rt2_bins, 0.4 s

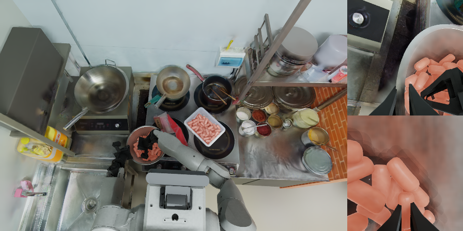R 417 247 30, -21 57 -80, 9 82 56, 9. L 404 310 96, 79 -8 -60, 17 -92 35, 13. Camera 76 18 1408, 40 1 -92, 6 -100 2

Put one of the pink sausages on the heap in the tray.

0 133 96 162 112 134 104 241 128 128 128 128 128 128 232
